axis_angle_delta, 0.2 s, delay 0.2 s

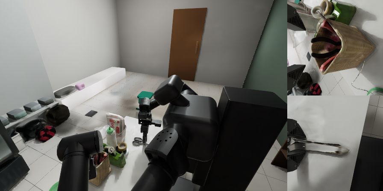R 260 -182 14, 0 1 -100, -21 98 1, 31. L 441 180 225, 44 -53 -72, 77 63 0, 75. Camera -25 560 836, 33 -83 -45, -93 -37 0

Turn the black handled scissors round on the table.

right position: 0.2 -0.2 0.1; rotation: -0.36 -0.73 -0.58 0.4; gripper: 0.0
left position: 0.0 0.0 0.0; gripper: 7.6
